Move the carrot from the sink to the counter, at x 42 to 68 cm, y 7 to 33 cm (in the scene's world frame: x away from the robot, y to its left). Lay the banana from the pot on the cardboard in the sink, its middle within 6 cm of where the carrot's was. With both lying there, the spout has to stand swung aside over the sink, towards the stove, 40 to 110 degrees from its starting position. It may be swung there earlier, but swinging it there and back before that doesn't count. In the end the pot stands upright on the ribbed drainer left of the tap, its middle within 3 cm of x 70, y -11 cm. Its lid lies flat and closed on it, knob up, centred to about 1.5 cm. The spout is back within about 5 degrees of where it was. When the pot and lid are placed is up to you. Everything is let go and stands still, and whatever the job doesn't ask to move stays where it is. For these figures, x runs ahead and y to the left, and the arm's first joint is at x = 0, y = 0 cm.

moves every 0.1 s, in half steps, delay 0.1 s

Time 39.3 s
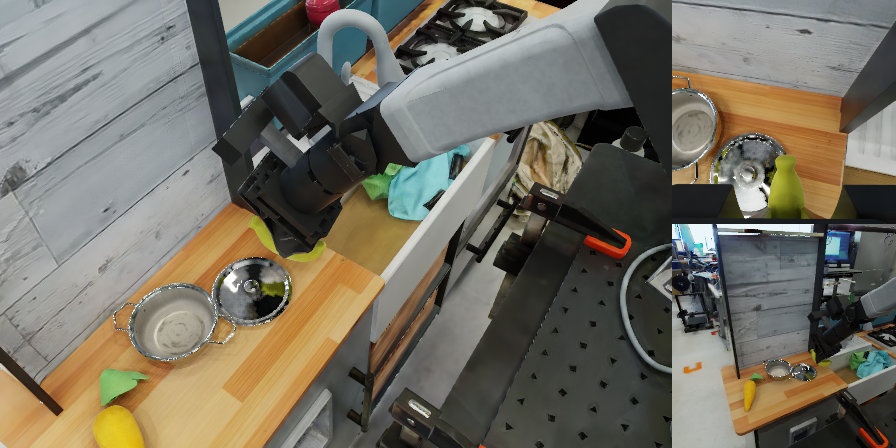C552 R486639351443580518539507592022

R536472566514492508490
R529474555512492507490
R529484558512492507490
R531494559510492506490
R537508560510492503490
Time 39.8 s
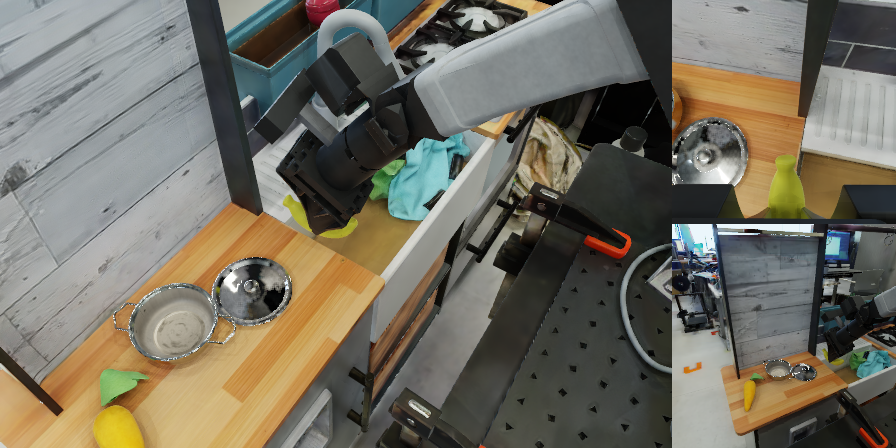C552 R495640361443580520539505592022

R532512553508494502490
R531534552506494501490
R530554549505492498490
R534570546502492497490
R533560535502492497490
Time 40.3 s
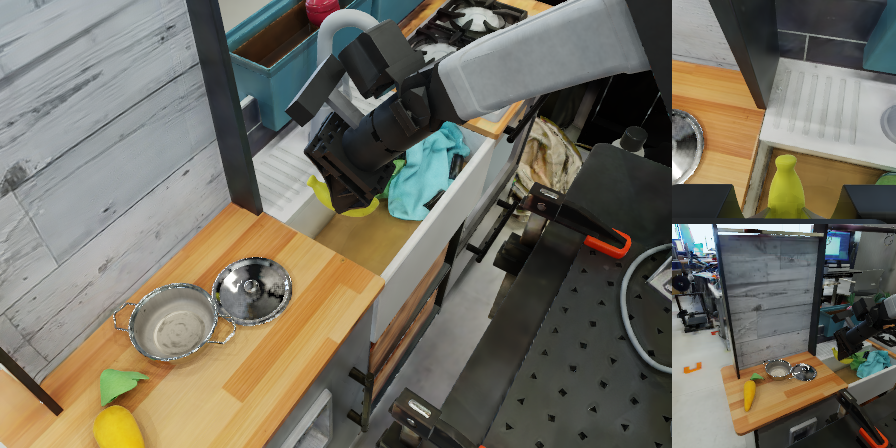C552 R502644371443579522539502592022

R530566528500494496490
R523568524500494496490
R511564522501492498490
R508566507499492497490
R504560497498492499490
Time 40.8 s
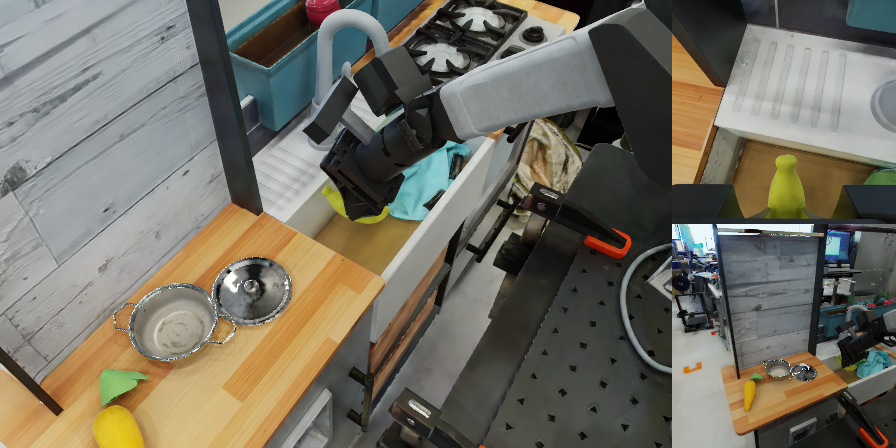C552 R506656378445580523539500592022

R500554496498494499490
R497544496500494500490
R497532498500494500490
R496526500500494500490
R493524501502494501490
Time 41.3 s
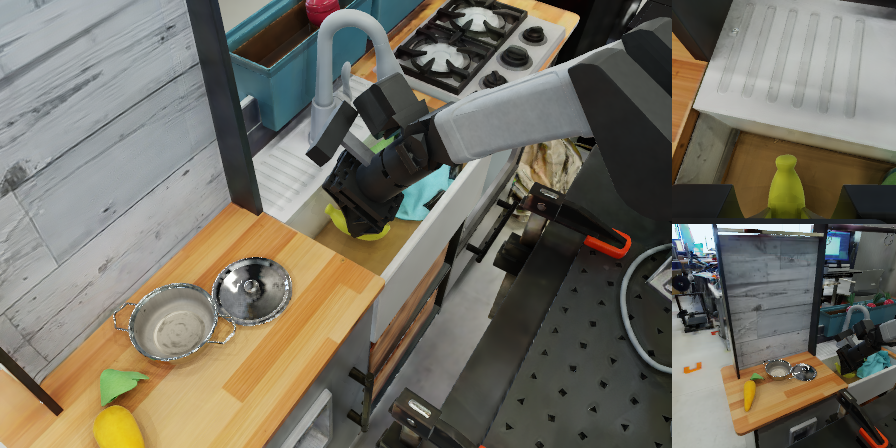C552 R507664377446581522539501592022

R495526497500494500490
R499530493500494500490
R501534494
R501530494
R497522496
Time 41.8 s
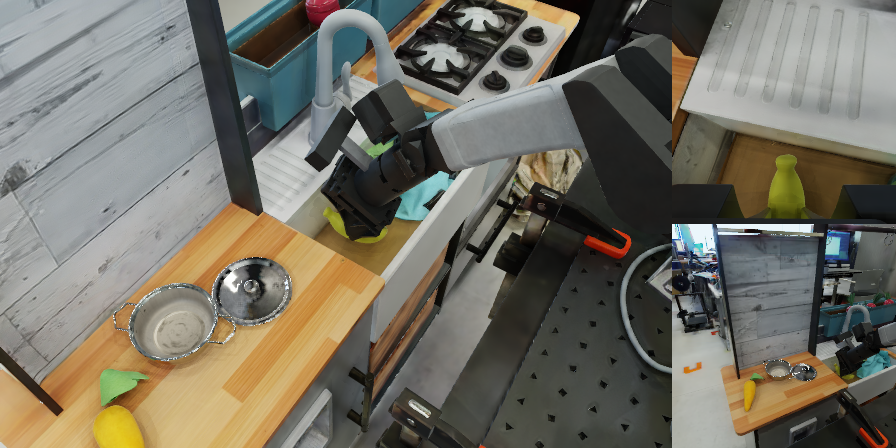C552 R506667378445581522539501592022

R499514497
R498508499500494500527
R498508499500494500527
R498508495500494500520
R503512490
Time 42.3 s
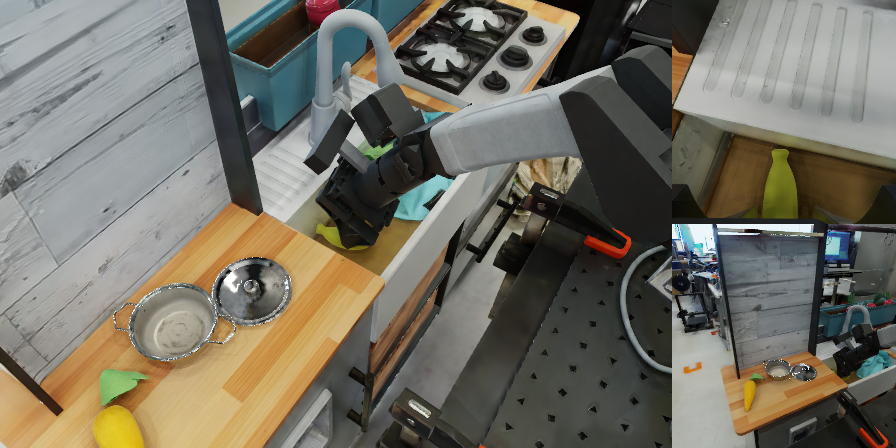C552 R506668379445580522538500593048

R506512490
R507512492
R507510492
R506508494
R503504495
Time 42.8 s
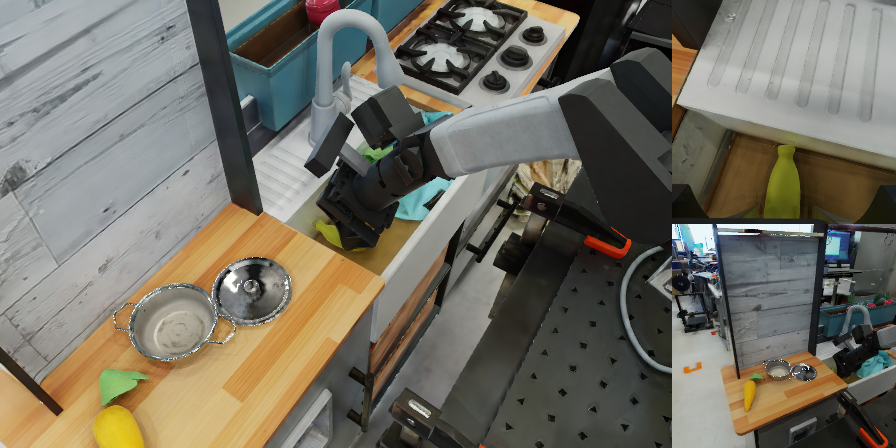C552 R506669378444580521536500593048

R502502497
R502502497
R504502497
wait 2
R497496505
R495494504
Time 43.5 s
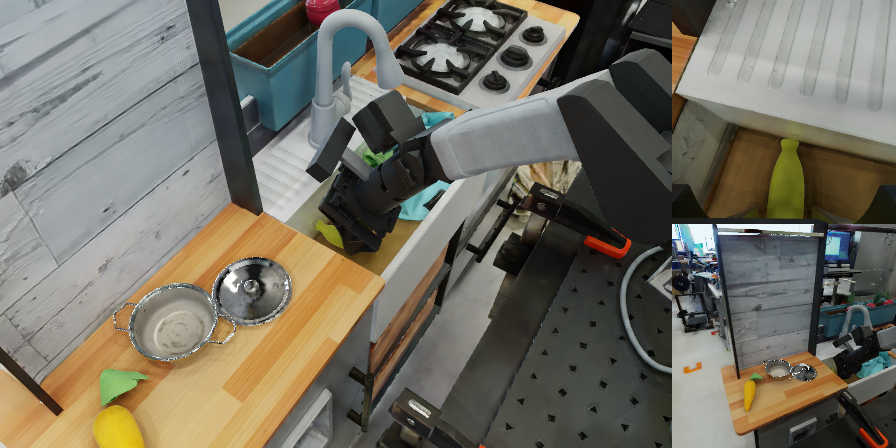C552 R507670377445581520536501593048

R495494504
R495494504
R497494505
R485456519506502506500
R473418535511502509500
R461376549517502514500
R449330566524500518500
R449336566524500518500
R456362558521502516500
R458374538519500515500
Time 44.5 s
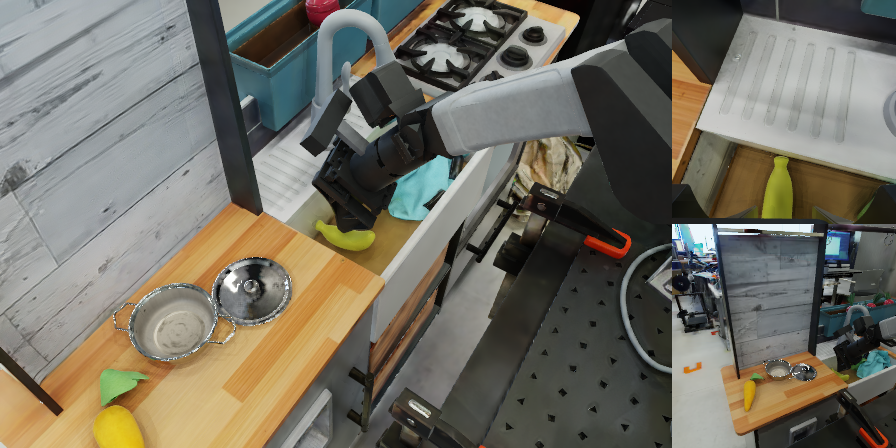C552 R503658381442578524536498593048

R458380522517498514500
R452368496518492513500
R434346479523488515500
R432358490524488518500
R421368486528488520500
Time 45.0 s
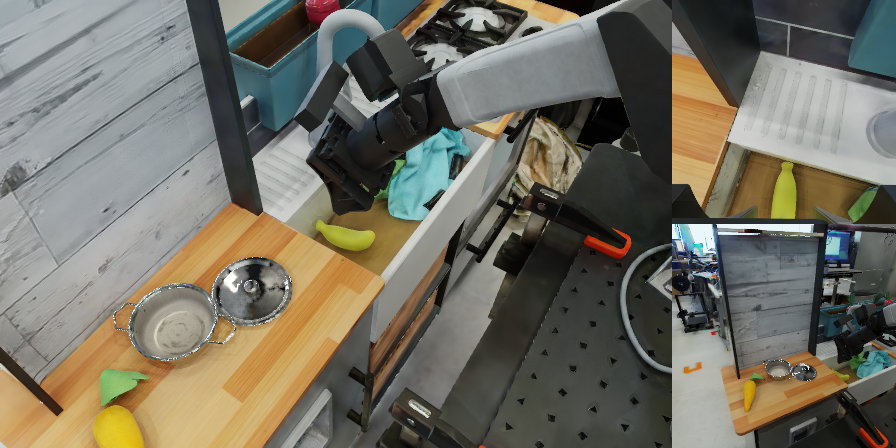C552 R501647377441577523533498594048

R426384481528490520500
R436400462525490516500
R444412473522492514500
R437406474523494515494
R432400474524496518494
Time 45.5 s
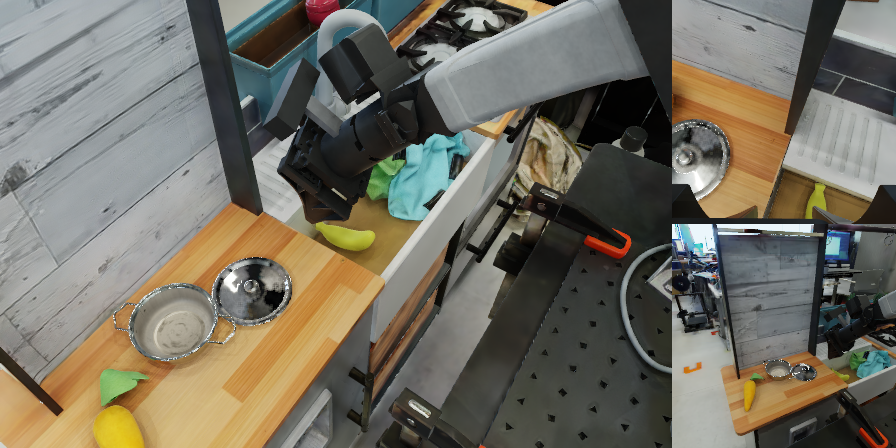C552 R492638366436574521525494597046

R433396465524496518500
R435400477524498518500
R431404473523498520500
R432410466523498520500
R435414457521498519500
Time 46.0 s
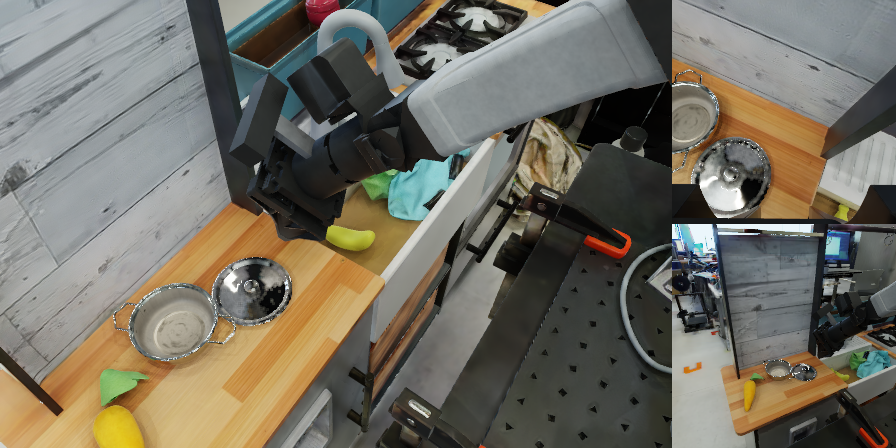C552 R485633355433571520518489598042

R440418468520500518500
R434420466519498520495
R433424465521498521495
R433430456519498520500
R438430463517500519500
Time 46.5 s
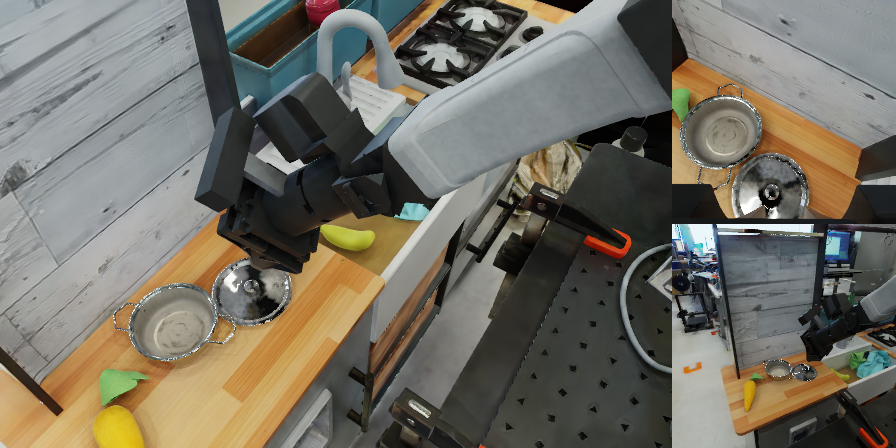C552 R477632343430569519512485598036

R436436459517500519500
R434440458519500520500
R432448453517500519500
R442452461515500518500
R446464461514500517500
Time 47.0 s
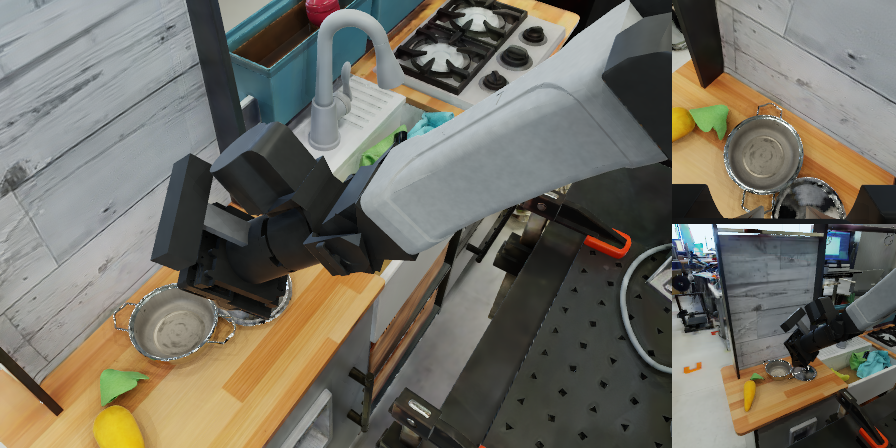C552 R468631329427566518506480598037

R452478466513500514500
R459488470511502513500
R464498471509502509500
R469504473507502508500
R477508485505504507500
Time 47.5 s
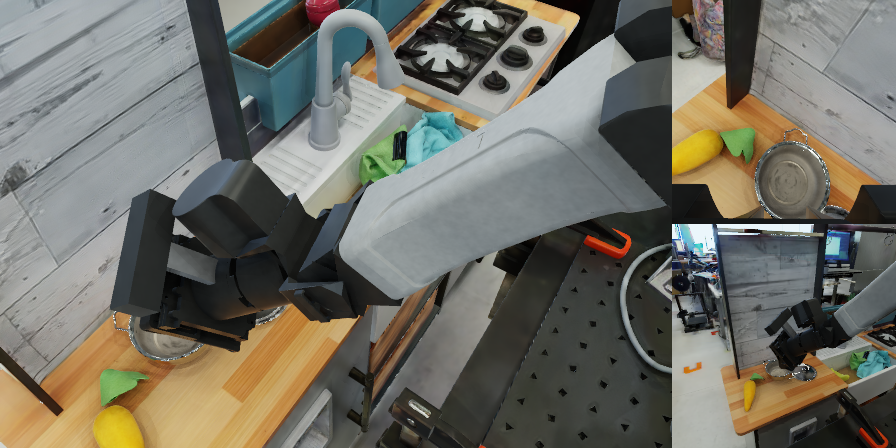C552 R462630321424563518503476597037

R477502492507504508495
R472494496506506510495
R471490495508504511500
R468490491506504510500
R467488489506502510500
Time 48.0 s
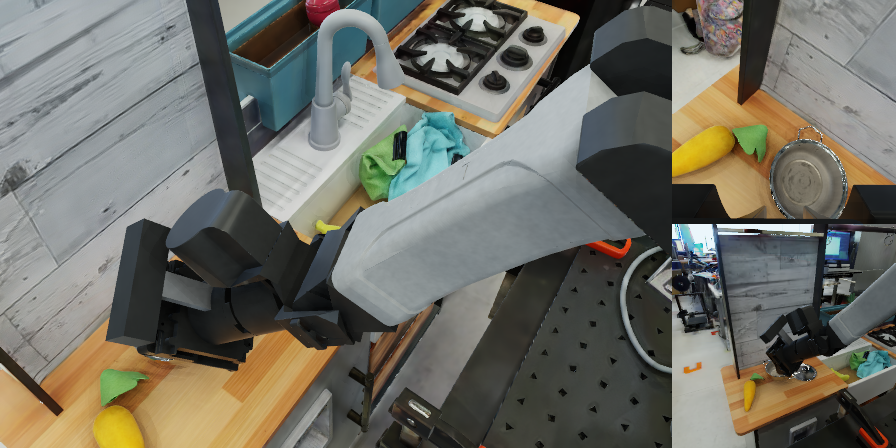C552 R462634318425564518502476597032

R466486490508502511500
R468484496507504513500
R469482501507504513500
R472482505505506512500
R473480508505506512500
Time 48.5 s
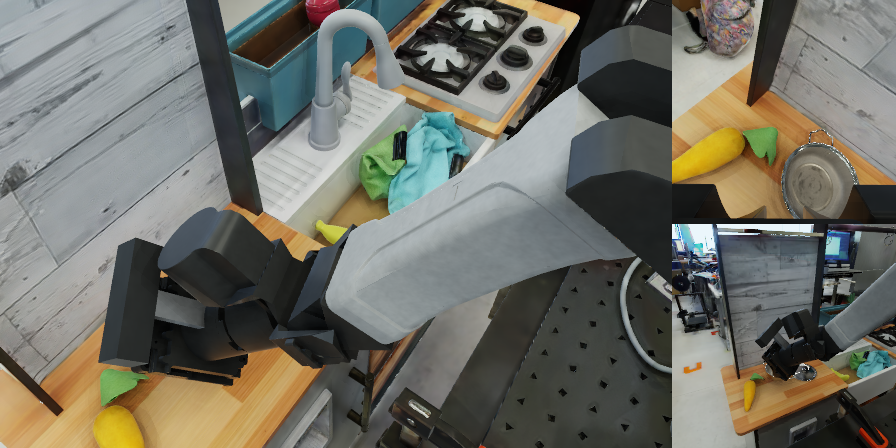C552 R461635315425564517501475597032

R473478508505506512500
R474478506505504512500
R479482504504504509500
R485488503503502506500
R493494501
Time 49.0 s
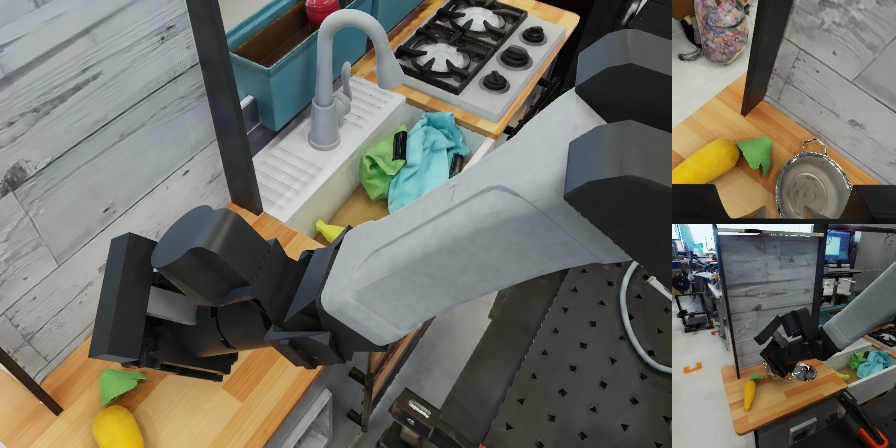C552 R458633316422560520504473596032

hold
R504504500
R504506500
R504504500
R504504500
R504504500
R503504499
R503504499
R503504499
R503504499
R493524505
R483540509
R482538511
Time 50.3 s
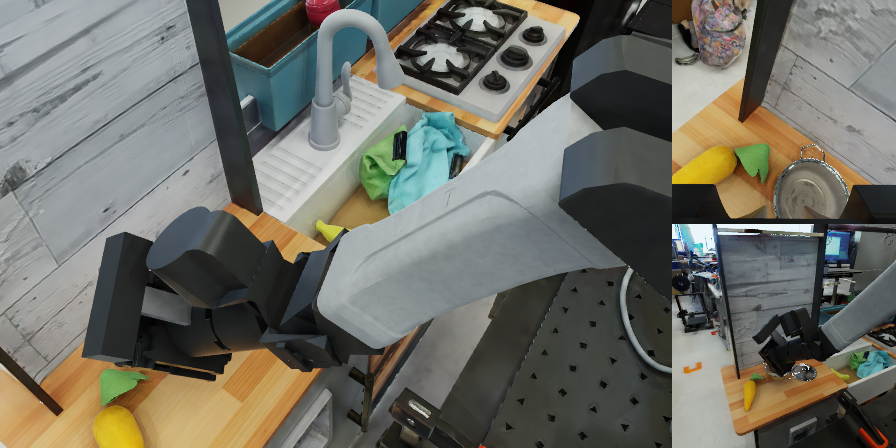C552 R456634317422559520505473596032

R487536507
R489526508
R484518507
R487516507
R493516505
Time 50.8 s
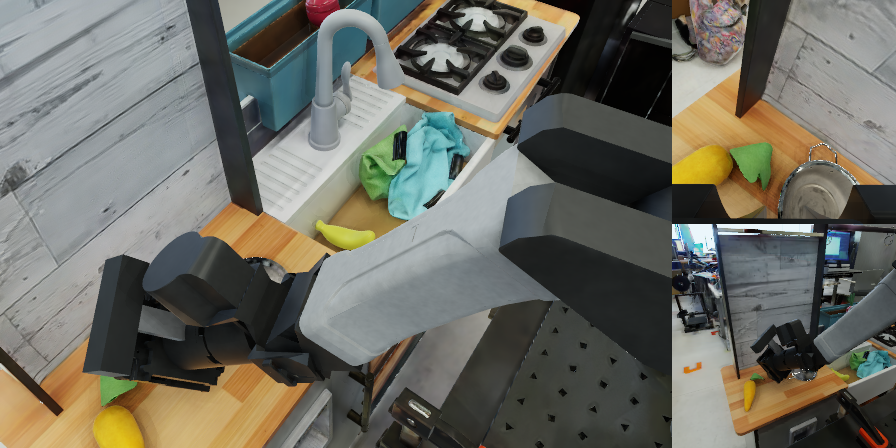C552 R453642317422559520505473596032

R495516504
R495516504
R495514504
R494514503
R496508503
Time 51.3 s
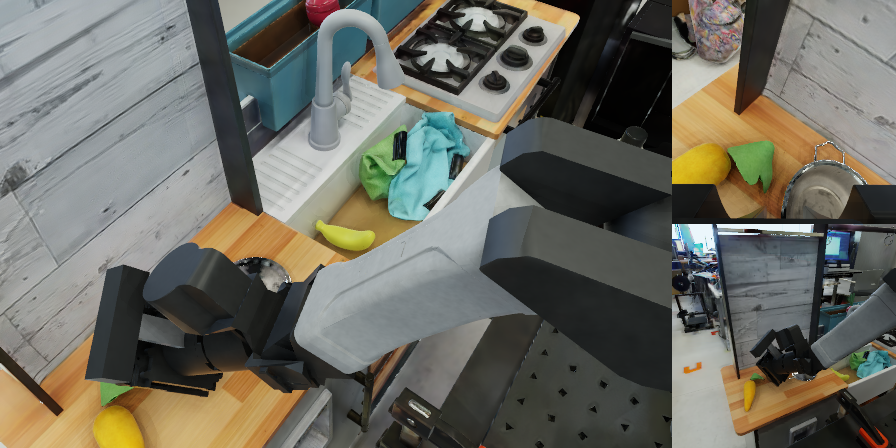C552 R452646318422559520504473596032

R496502503
R498498503
R496494503
R498496503
R499496502
hold
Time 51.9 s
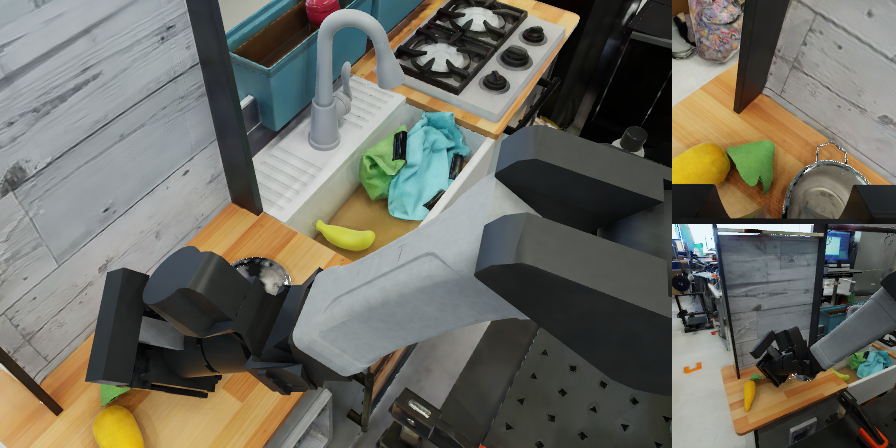C552 R452646318422559520505473596032

hold
hold
hold
R503502499499500497468
R503502499498500499468
R500500500498500499482
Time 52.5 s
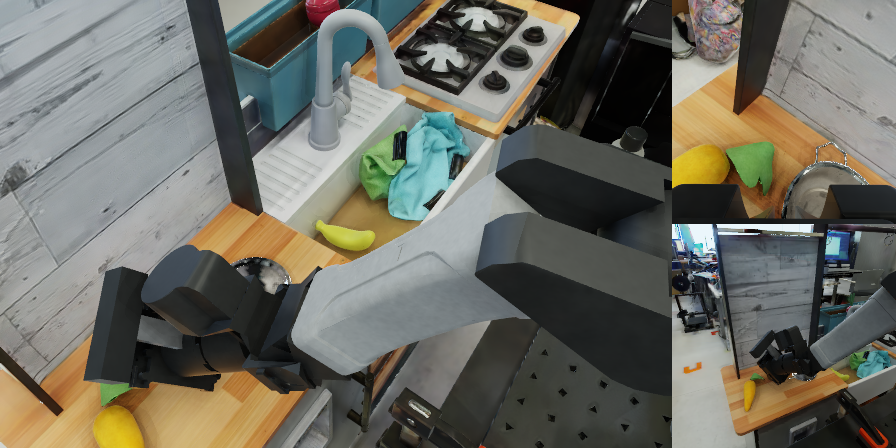C552 R452646318422559520504473596012

R501500498498500499495
R501500498500500500495
R500500500500500500495
R491468504502502505495
R480438507503502511495
R478422506503500511495
R480406507503500511495
R483404506502500508495
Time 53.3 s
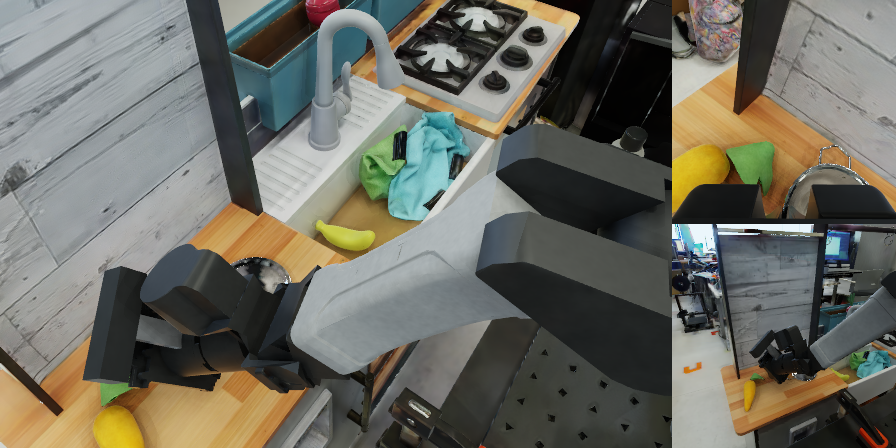C552 R452646318422560520504473596006

R484406505502500508495
R481414505503500511495
R486430504504500509495
R489442503502500508495
R491446504502500508495
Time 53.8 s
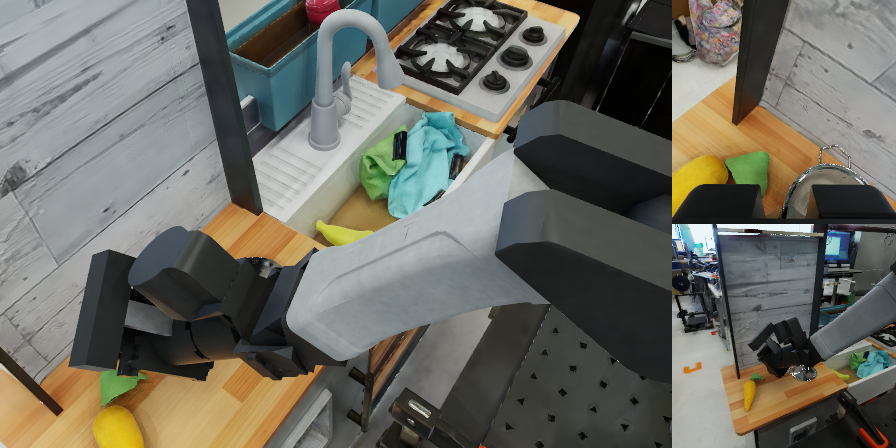C552 R451641318422559520504473596006

R488444505502500508495
R486442504504500509495
R484442505503500511495
R483448506503500511495
R485464506502500508495
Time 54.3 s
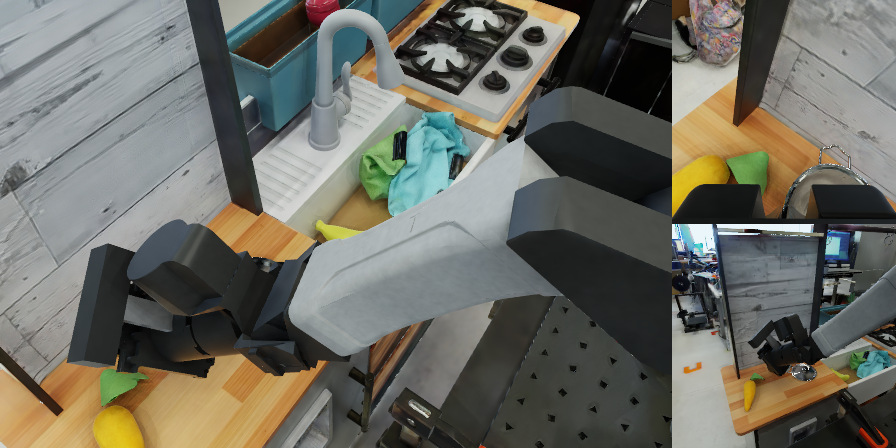C552 R451637318422559520504473596006

R493488501
R498506499
R500510500
R500510500
R500510500
R500510500
R500510500
R500510500
